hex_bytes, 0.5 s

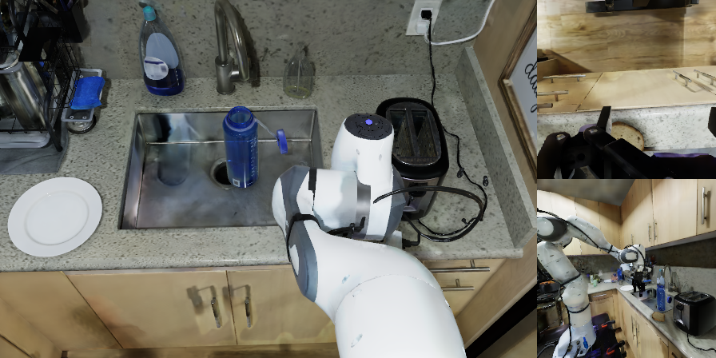R 138 899 443, -2 100 -9, -100 -1 4, 84. Camera 1096, 0 83 56, 100 0 0

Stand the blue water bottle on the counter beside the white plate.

4D39EE8177C667A6C9000
